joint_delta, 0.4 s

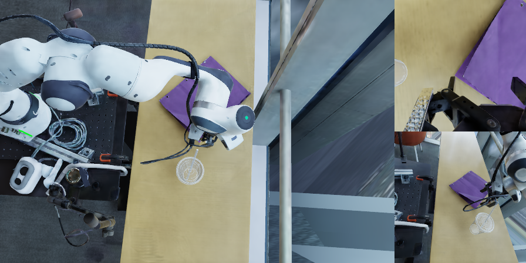R joints 5 54 -10 -73 16 105 -3, 650 9 75, -35 15 -93, 14 98 11, 88. Camera 650 -336 1317, -2 26 -97, 100 8 0

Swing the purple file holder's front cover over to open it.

R510515506438506588496498
